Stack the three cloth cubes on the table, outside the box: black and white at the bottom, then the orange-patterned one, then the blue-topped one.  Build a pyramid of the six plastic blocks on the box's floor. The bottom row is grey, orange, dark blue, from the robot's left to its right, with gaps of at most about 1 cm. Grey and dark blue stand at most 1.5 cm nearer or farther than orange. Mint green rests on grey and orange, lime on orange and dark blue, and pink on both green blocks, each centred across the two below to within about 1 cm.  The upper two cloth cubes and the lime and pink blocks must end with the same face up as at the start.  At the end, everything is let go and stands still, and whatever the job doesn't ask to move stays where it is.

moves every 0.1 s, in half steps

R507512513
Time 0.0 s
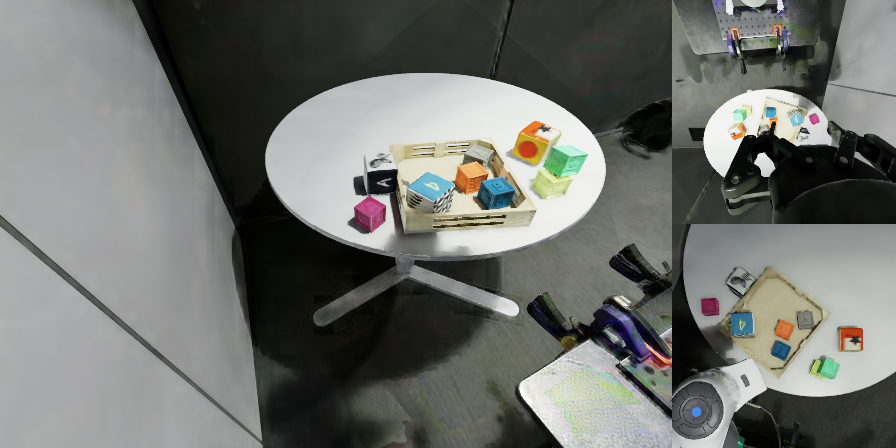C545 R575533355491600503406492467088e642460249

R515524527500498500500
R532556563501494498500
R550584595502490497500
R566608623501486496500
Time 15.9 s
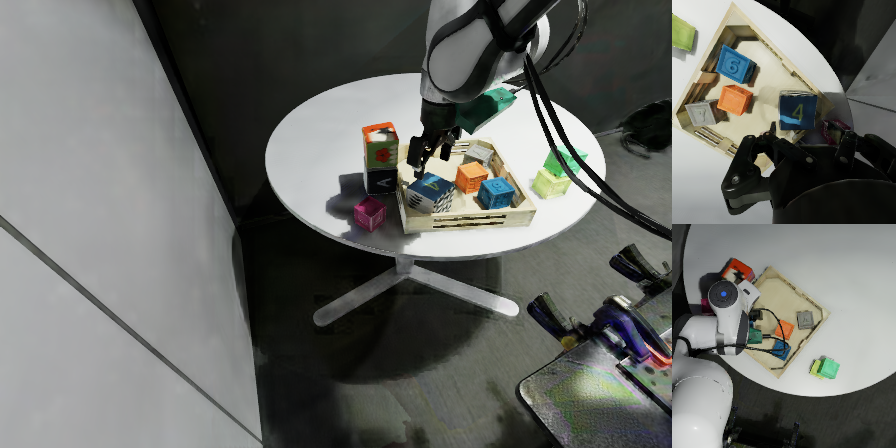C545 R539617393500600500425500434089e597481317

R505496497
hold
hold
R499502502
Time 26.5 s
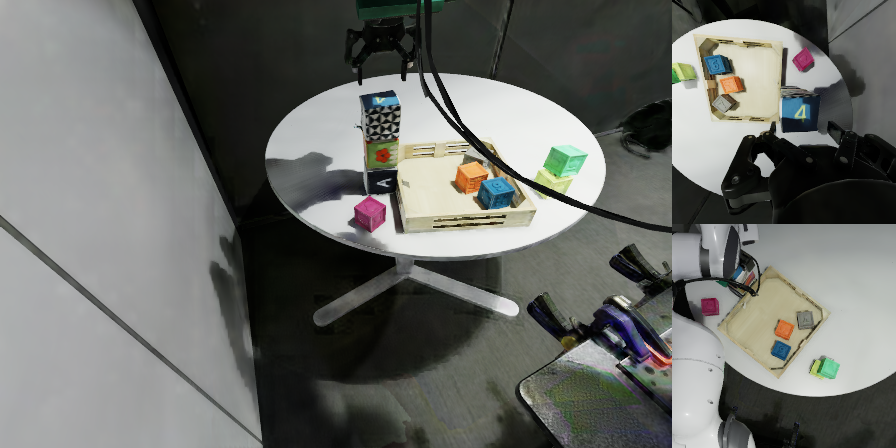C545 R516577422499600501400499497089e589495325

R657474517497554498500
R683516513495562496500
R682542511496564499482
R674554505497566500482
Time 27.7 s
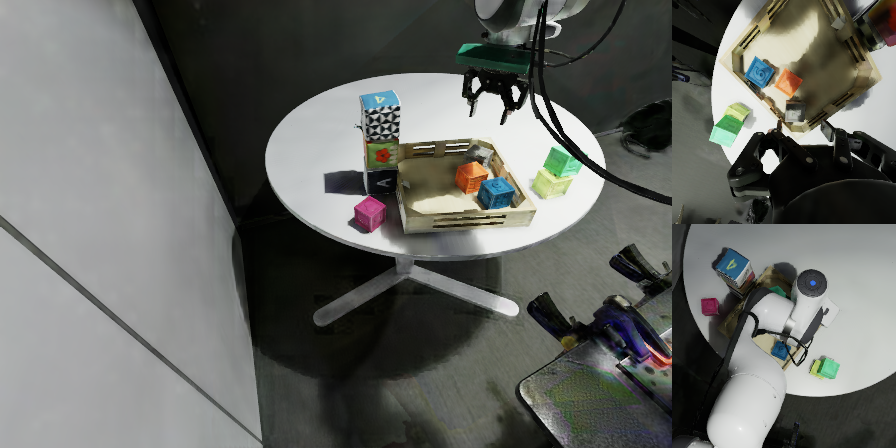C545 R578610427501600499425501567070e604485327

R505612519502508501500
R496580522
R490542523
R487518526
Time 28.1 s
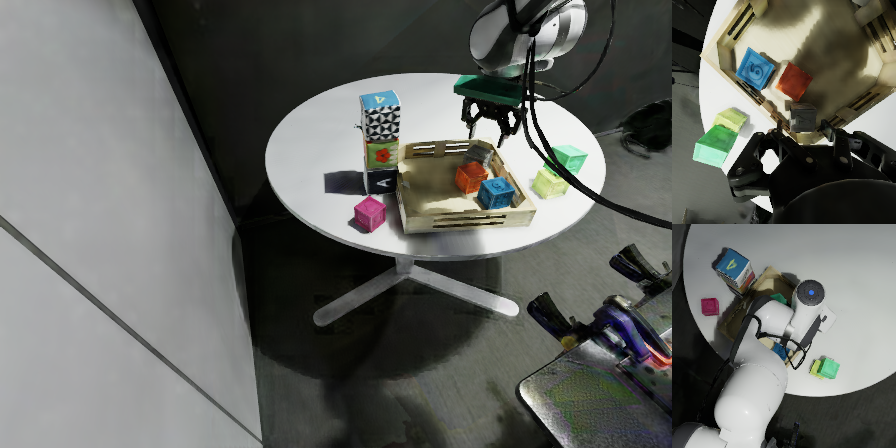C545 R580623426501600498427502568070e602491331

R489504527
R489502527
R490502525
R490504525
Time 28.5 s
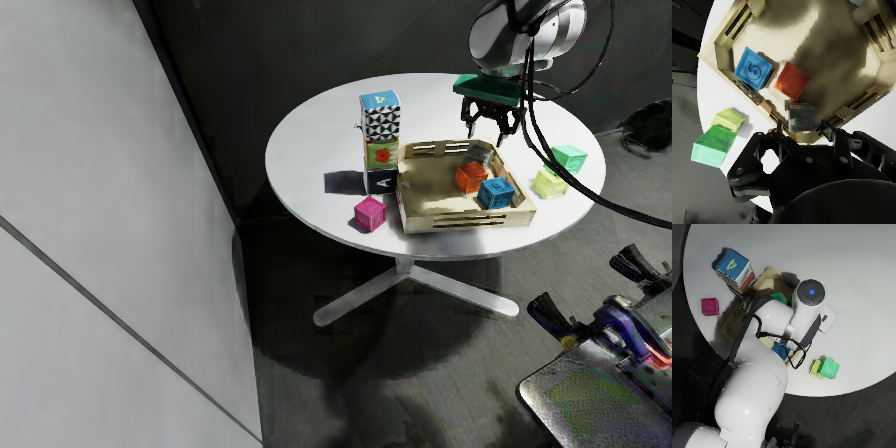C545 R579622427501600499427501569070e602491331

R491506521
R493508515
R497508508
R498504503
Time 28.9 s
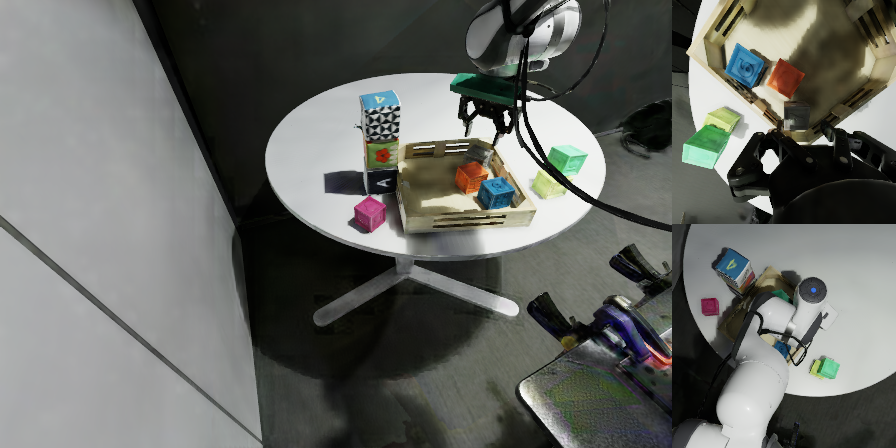C545 R578623430500600500428500569070e601493332

hold
R501496496
R502494494
R502494494
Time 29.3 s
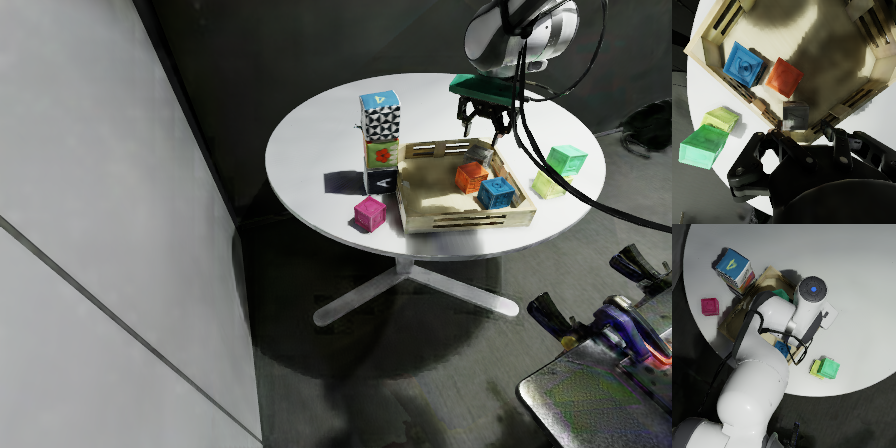C545 R578624430500600500427500569070e601494333

R502496494
R502496494
R501496496
R502496497
R502496497
R501512498
R500528500
R499548502
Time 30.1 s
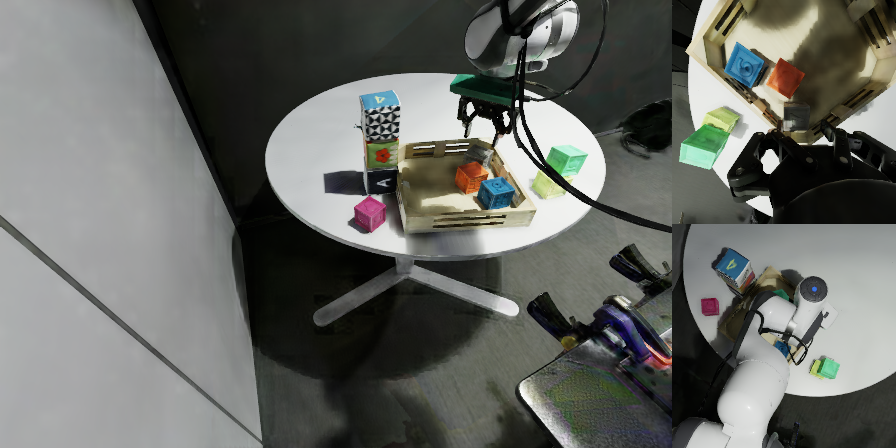C545 R578624430500600499427501569070e601494333

R499566504
R499574507
R498574516
R495560519507500501500
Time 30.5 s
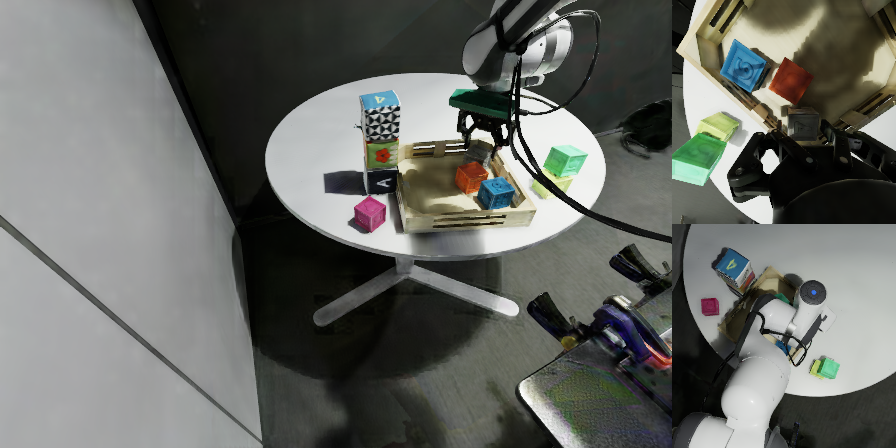C545 R579632428500600496427502569070e601498335

R494548521507500501500
R495526516507500501500
R497510513507500501500
R497504513507500501500
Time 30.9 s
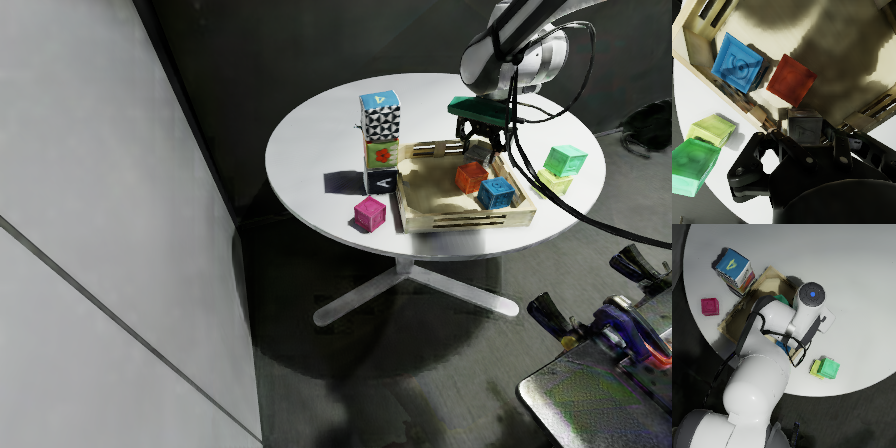C545 R579635428500600497427502569070e600500336

R497504513507500501500
R499504512
R497506510
R497506510
R498506509
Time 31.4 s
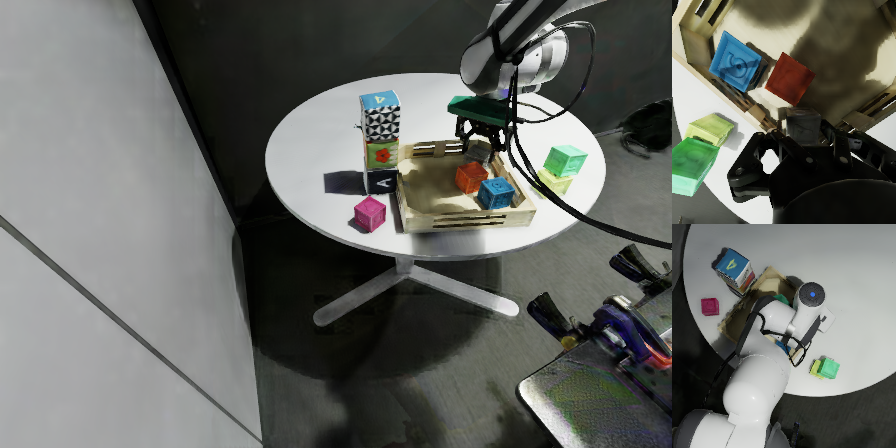C545 R579635429500600498427501569070e600500336

R498506506
R500508503
R501508498
R501506498
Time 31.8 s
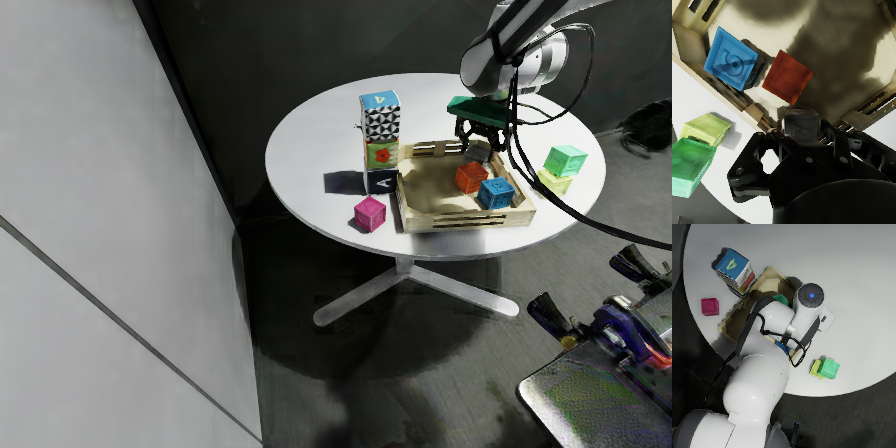C545 R578636430500600500427500569070e600500336

R501504498
hold
hold
hold
hold
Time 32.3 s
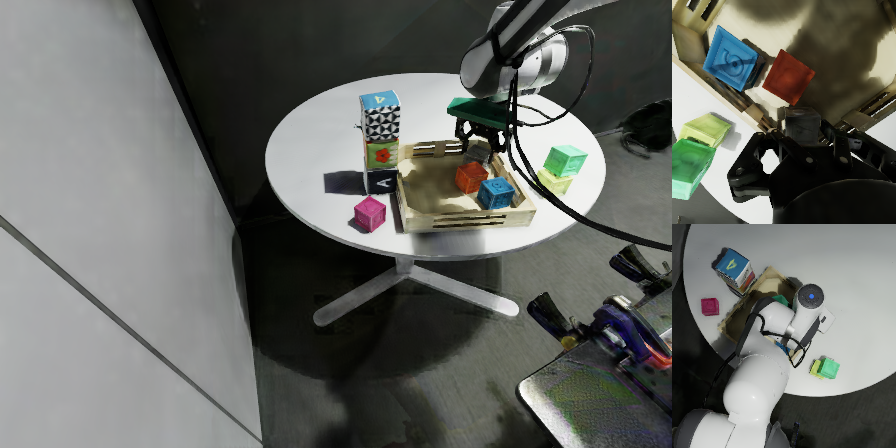C545 R579636429500600500427500569070e600500336

R500498500498502499460
R500498500498502499460
R500498500498502499460
R500498500498502499460
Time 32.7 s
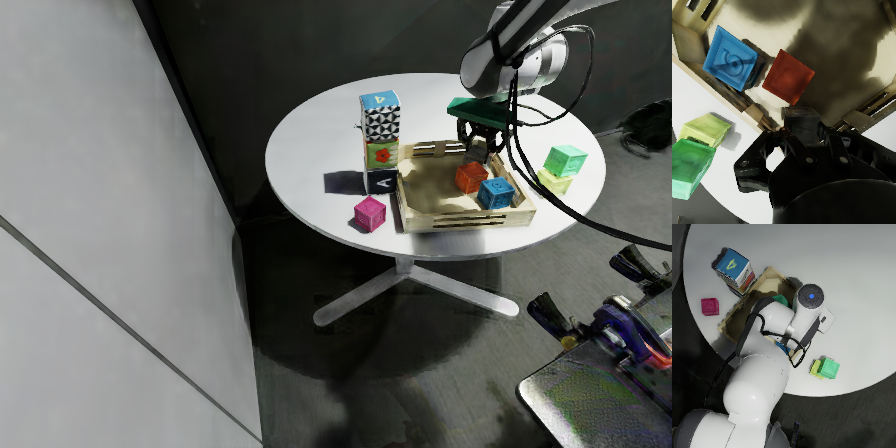C545 R579636430500600500427500569049e600500336

R500498500498502499460
R500500500498502499460
R502480494498502499460
R504458488498500499460
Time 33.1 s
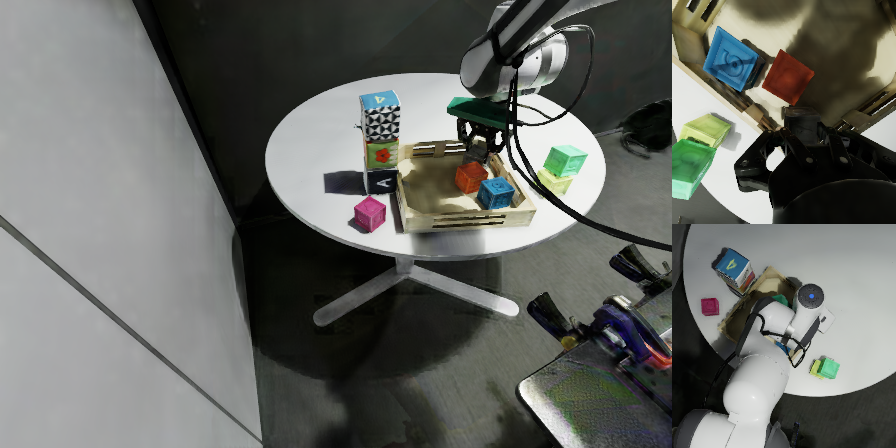C545 R578636430500600500428500569049e600499336

R505406484
R509354479
R503318467498492499490
R497304452498484499490
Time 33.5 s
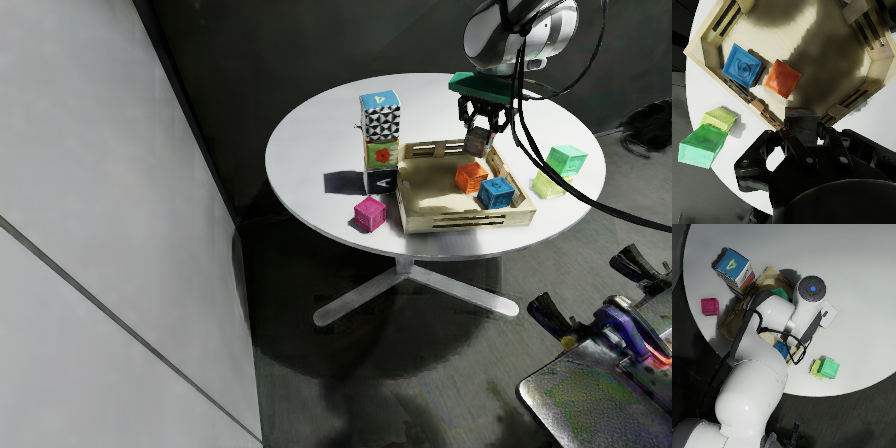C545 R577619430499600501427499568049e601492331

R468360414498454499490
R446424381498428496490
R428494349498408496490
R419538335498398496490
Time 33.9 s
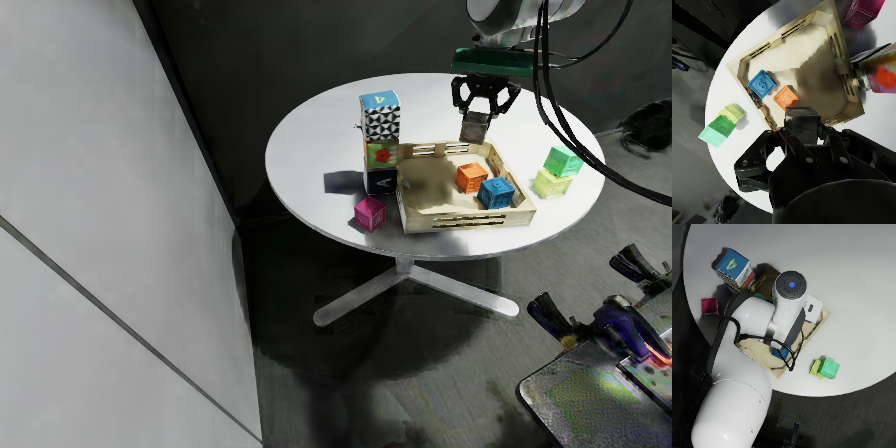C545 R566606416499600499409500542049e603480321

R422564337501394498490
R427576344503394500490
R445584373504410501490
R458590398504424501490
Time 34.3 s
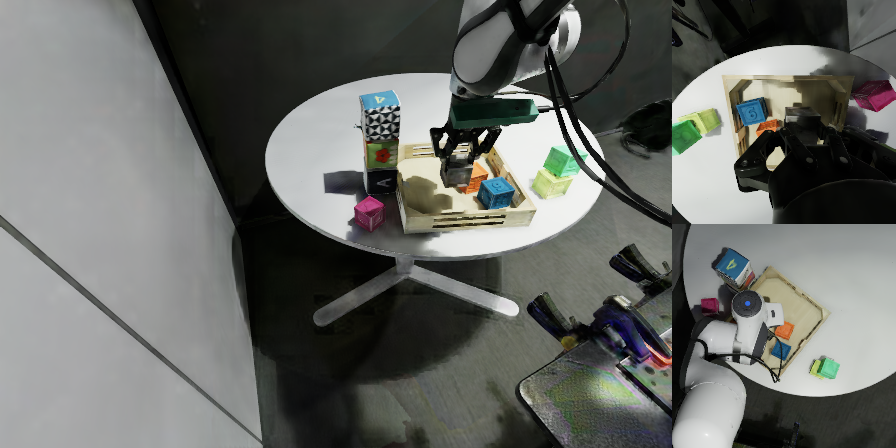C545 R553619394500600497400500495049e600479317

R480574441506450499490
R494564472506468499490
R502538497506480502490
R503518505506486502490
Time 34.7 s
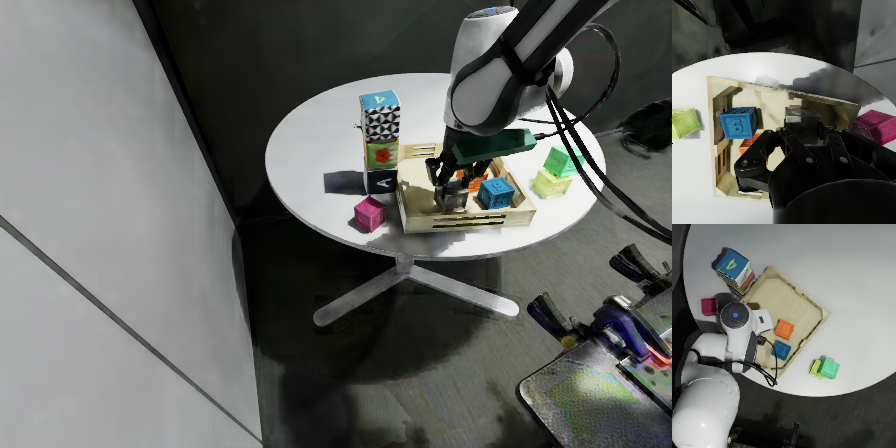C545 R551629387501600498402500481049e597482319

R504504508504490501490
R502498507504492501490
R502496507504492501490
R502496507504492501490
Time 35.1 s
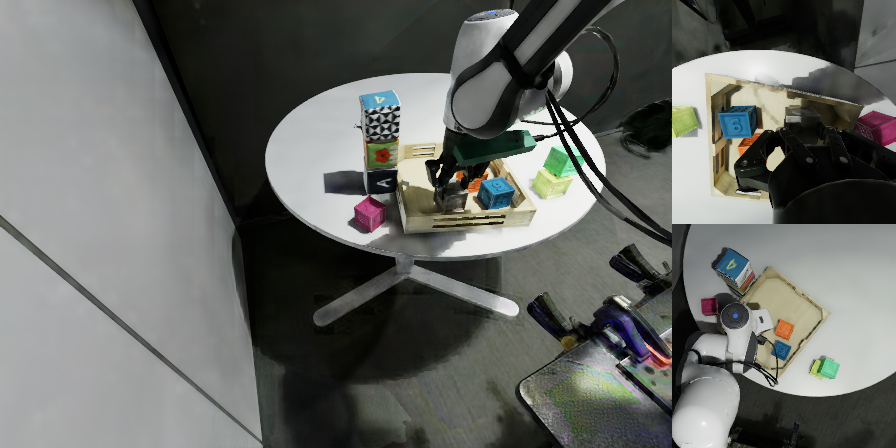C545 R551629388501600499402501479049e597482319

R503498505503494502490
R504498501
R504498498
R502498497
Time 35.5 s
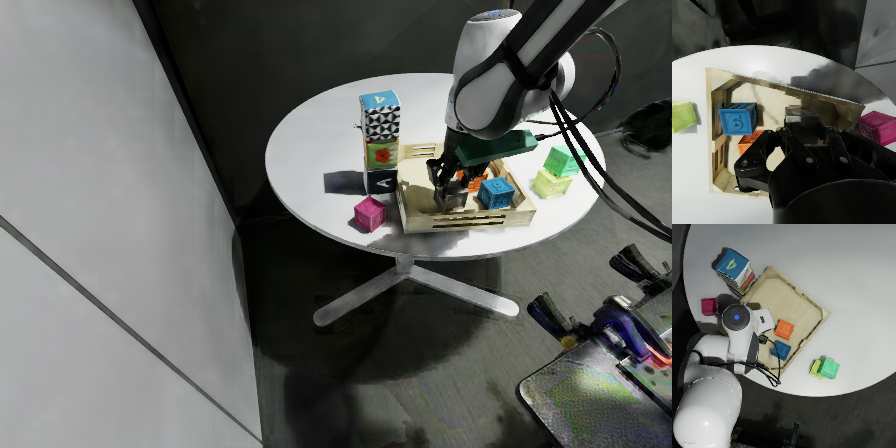C545 R551629388500600500403500477049e597482319

R500496497
R500496497
R500496497
R501496498
R501496498
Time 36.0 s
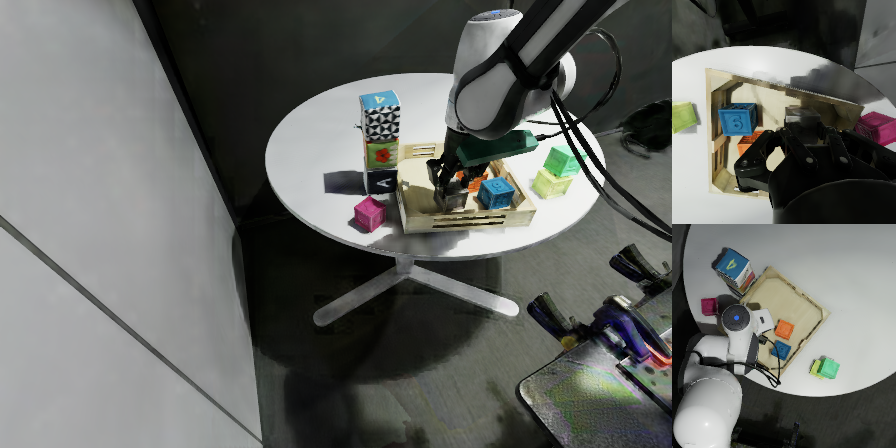C545 R551629388500600500403500477049e598482319

hold
hold
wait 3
R499514502
R499526502
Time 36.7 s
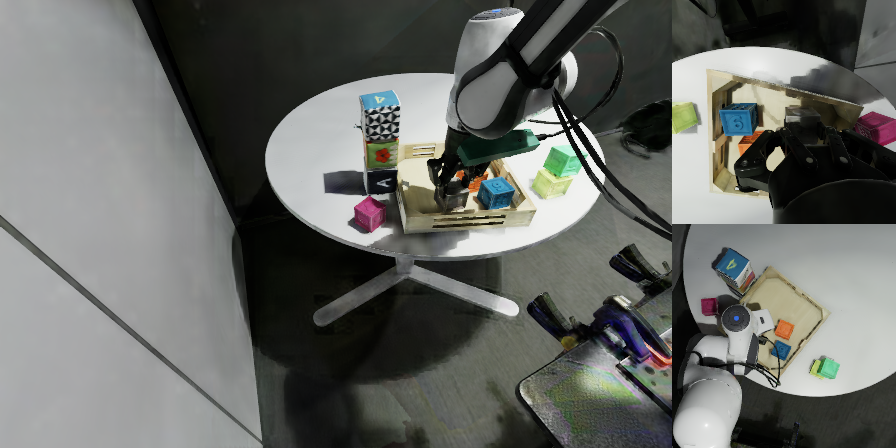C545 R552629388500600500403500477049e598482319

R498538503
R495548506
R494548508
R493544509
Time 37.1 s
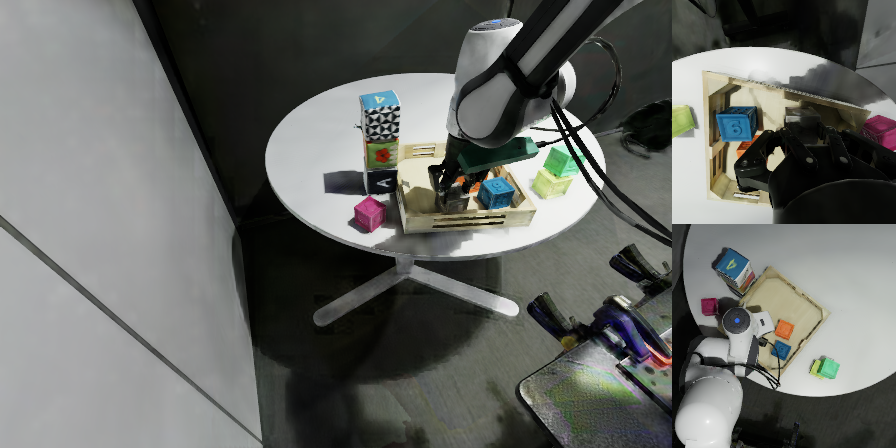C545 R552633387500600500403500477049e597483320

R491530508
R491518508
R491510508
R490510510
R491510508
R491510508
R491510508
R493510509
R493510509
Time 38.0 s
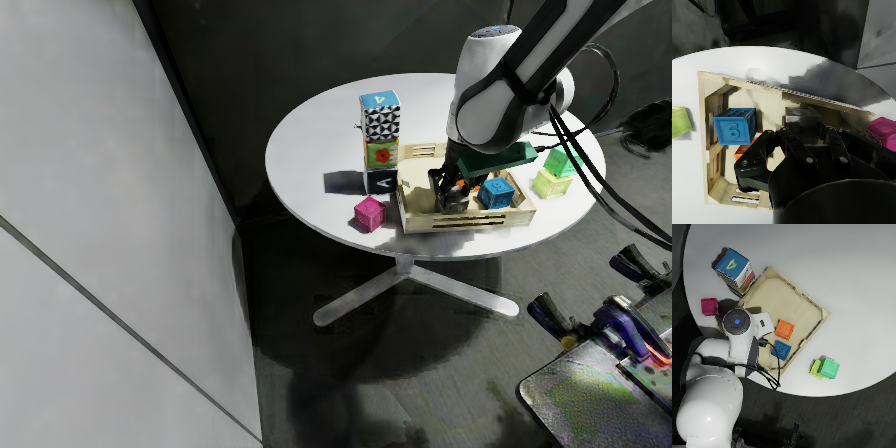C545 R552634387500600500403500477049e596484321

R493510509
R494508508
R496506505
R497502500
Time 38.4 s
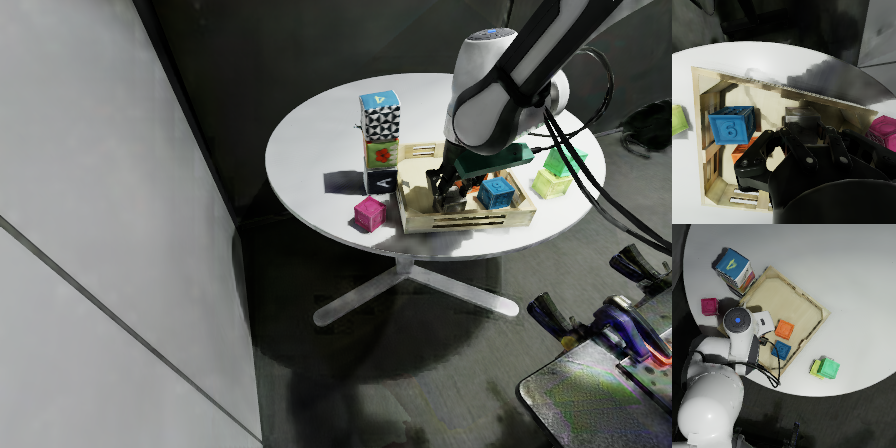C545 R552636388500600500403500477049e596485322

R498500499
hold
hold
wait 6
R500498497500500500526
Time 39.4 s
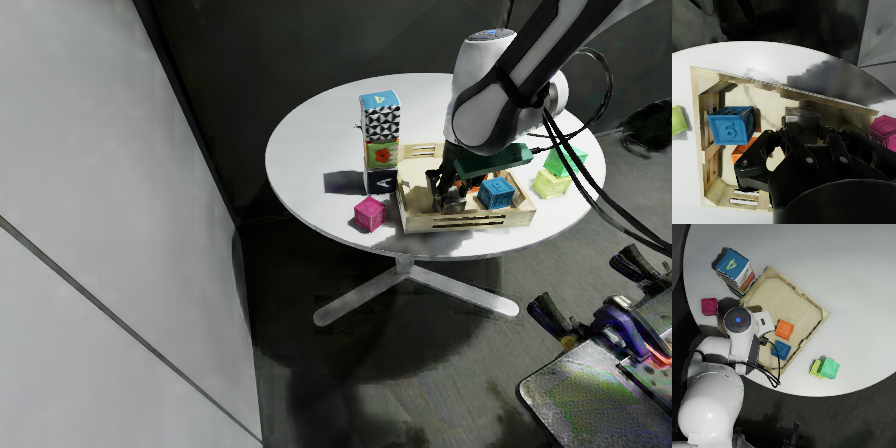C545 R551636388500600500403500477049e596486322

R500496497500500500526
R500496497500500500526
R501496498500500500520
R507478498501500498511
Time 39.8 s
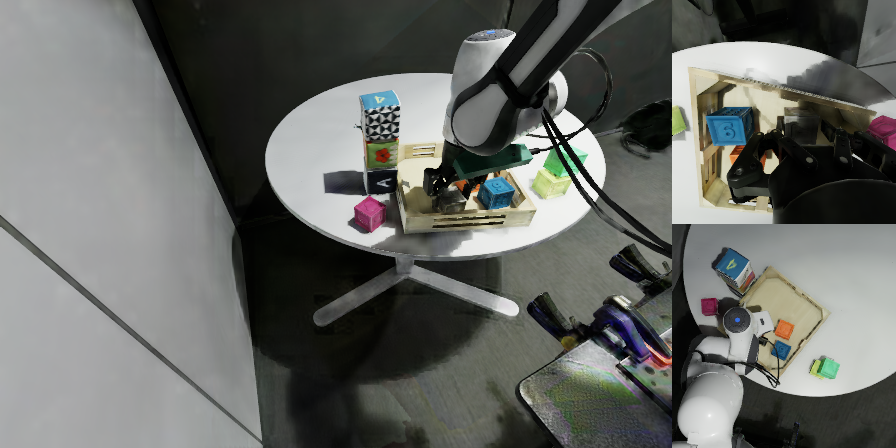C545 R551636388499600500403499477073e596485322

R511460493
R528420507
R549386515500498497500
R581396559498496496500
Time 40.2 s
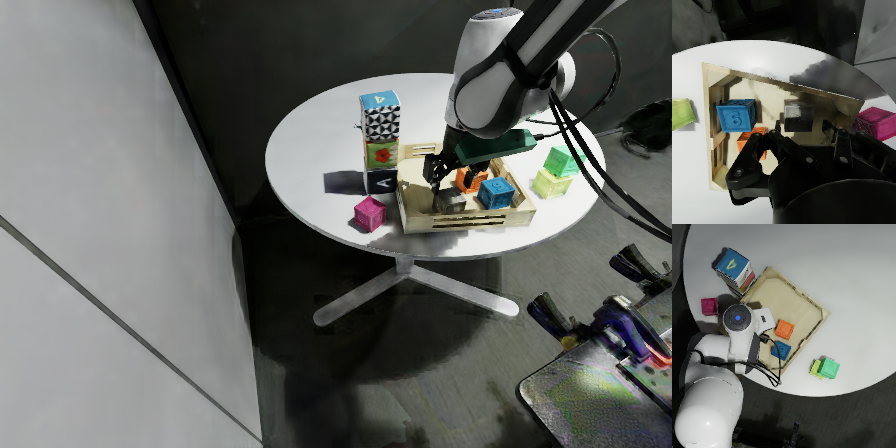C545 R551627391498600502403499478075e599482320

R606420598497492495500
R612464613497490495500
R604502617494490495500
R572530587494492495500
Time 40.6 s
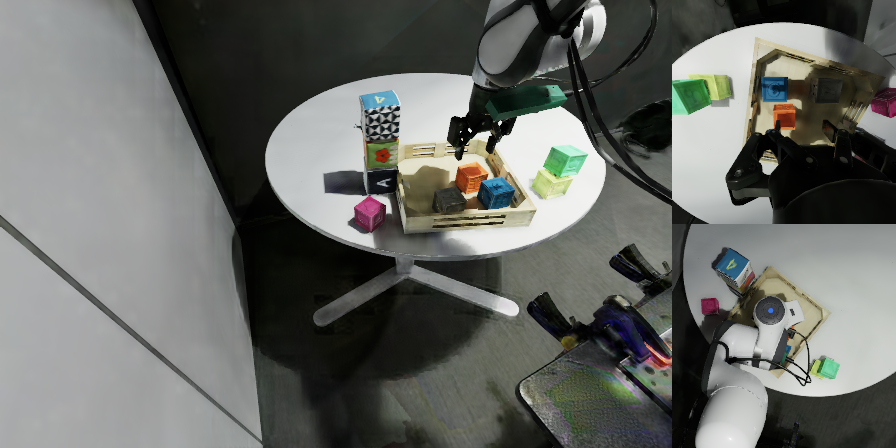C545 R567617407498600502403499476075e606479321

R541546558494492495500
R513544528495494496500
R500534513495494496500
R498520506497496498500
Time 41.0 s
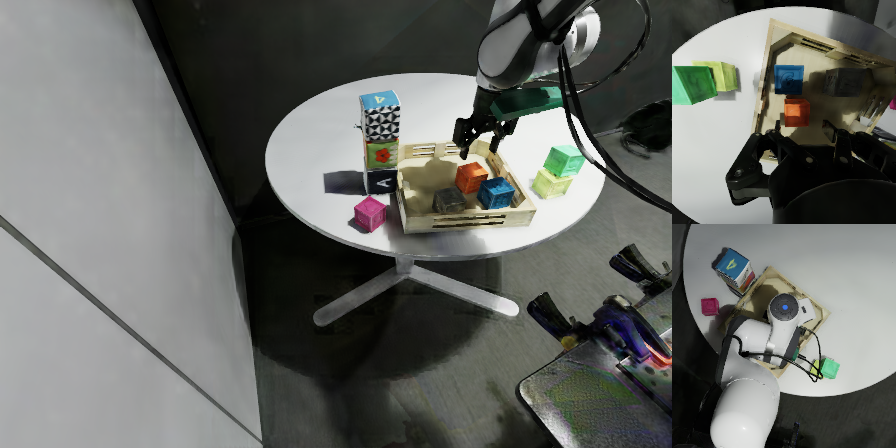C545 R571622412499600501403500474075e607483326

R498510506
R499508504
R500508503
R502508501
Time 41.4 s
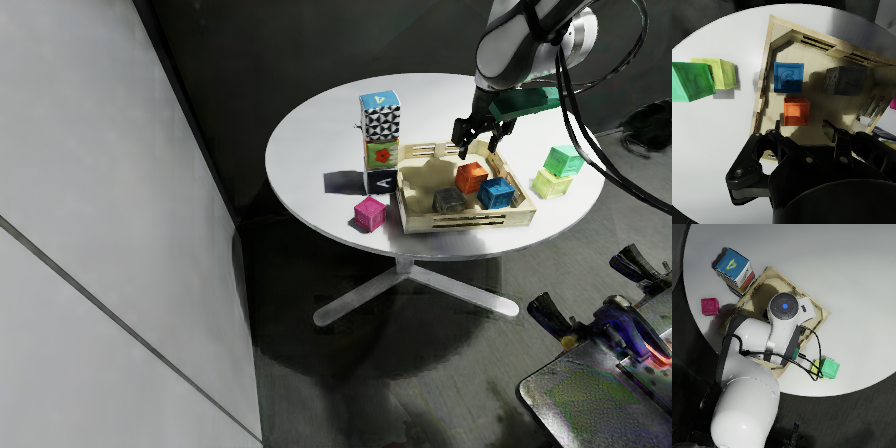C545 R570622412499600501404500473075e606483327

R503508500
R503504500
hold
hold
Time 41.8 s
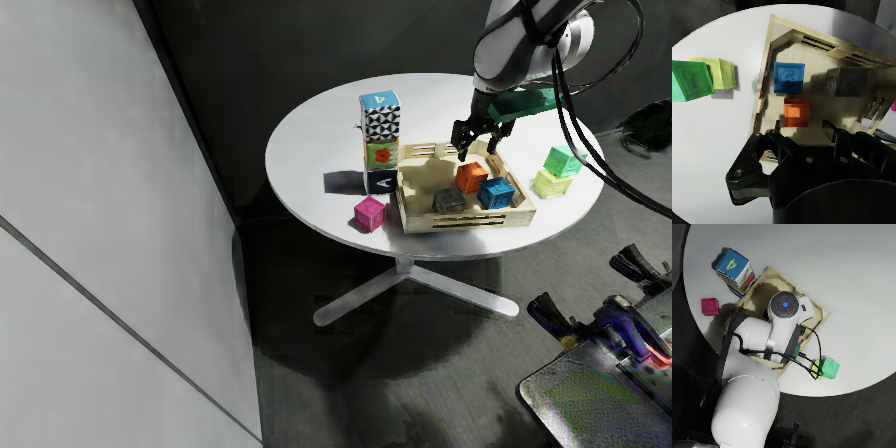C545 R570623412500600500404500473075e606484327

hold
hold
hold
hold
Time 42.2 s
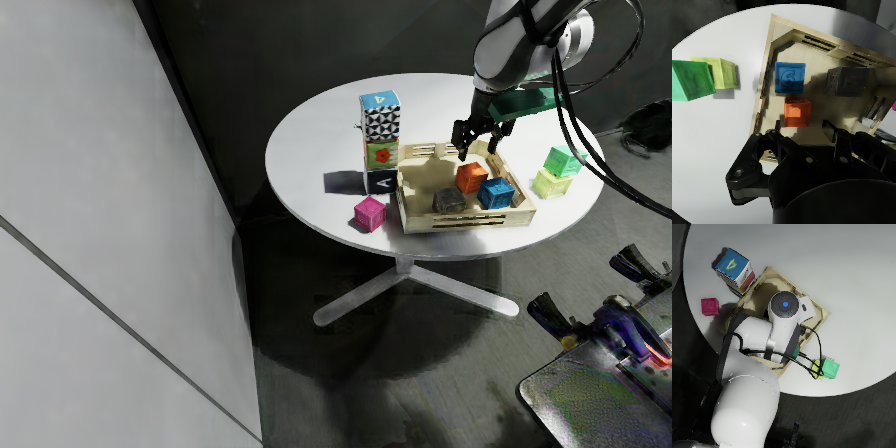C545 R570623413500600500404500473075e606485327

hold
R500516500
R499532502
R498552503
R497564508
R493568512
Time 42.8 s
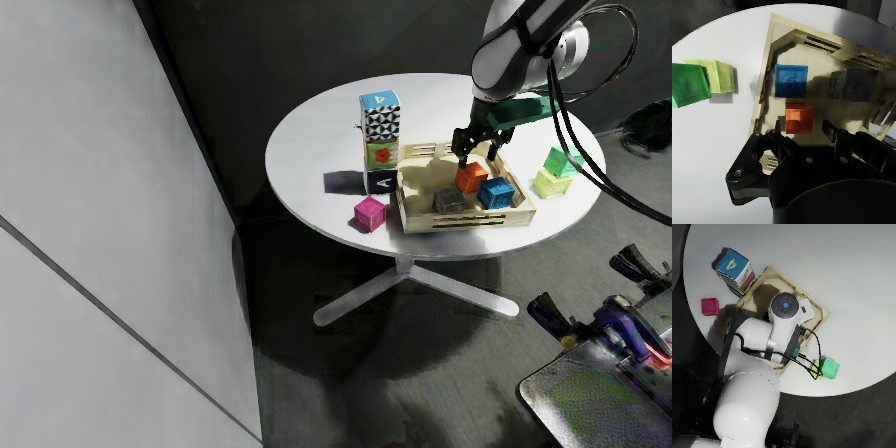C545 R571629411501600498404501473075e605487329

R493566515
R490552515
R490538515
R491518511
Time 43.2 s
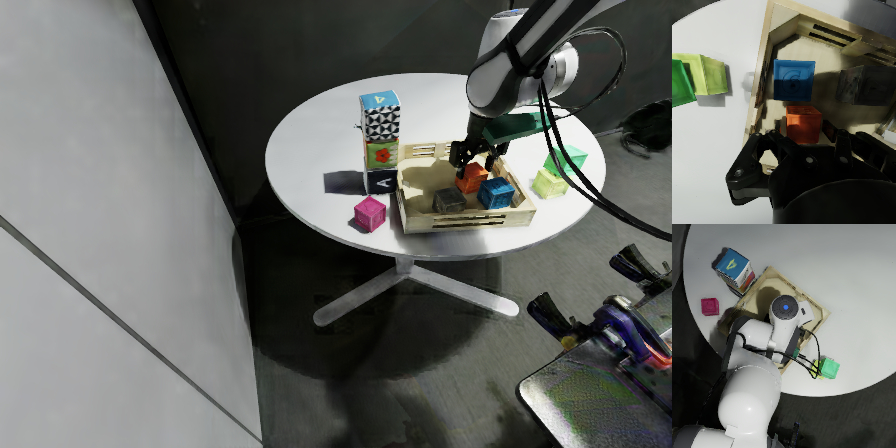C545 R571636412502600498404501473075e603492332

R495502506
R493496505
R493496505
R495496503
R495496503
R495496503
